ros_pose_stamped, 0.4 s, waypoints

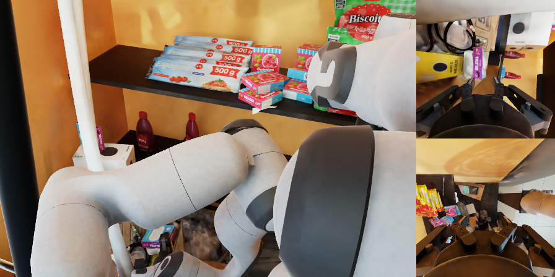R 332 -215 771, 0 0 -100, -100 0 0, 85. L 390 269 337, 87 39 -29, 22 21 95, 46. Camera -328 -134 1264, 78 29 -55, 35 -94 0
right_pose: {position: {x: 0.3322, y: -0.2151, z: 0.7714}, orientation: {x: 0.706, y: -0.708, z: 0.000, w: 0.003}}
right_gripper: {position: 0.0850}
left_pose: {position: {x: 0.3903, y: 0.2691, z: 0.3371}, orientation: {x: 0.403, y: 0.694, z: 0.484, w: 0.349}}
left_gripper: {position: 0.0459}

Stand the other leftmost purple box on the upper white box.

left_pose: {position: {x: 0.3878, y: 0.2689, z: 0.3275}, orientation: {x: 0.378, y: 0.689, z: 0.495, w: 0.371}}
left_gripper: {position: 0.0456}
